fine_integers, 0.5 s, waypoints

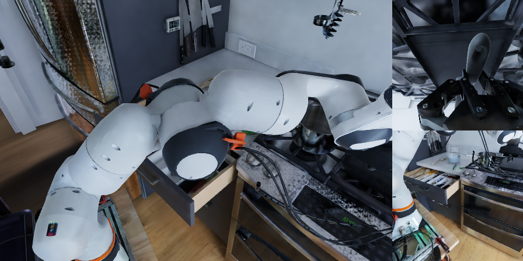R 828 -234 140, 55 7 -83, -14 99 0, 27. Camera 77 -434 720, 37 65 -66, 87 -49 -1
82799,-23405,13973,-1825,25526,495,2708

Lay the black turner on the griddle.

85991,-27566,10902,-2000,25285,665,28
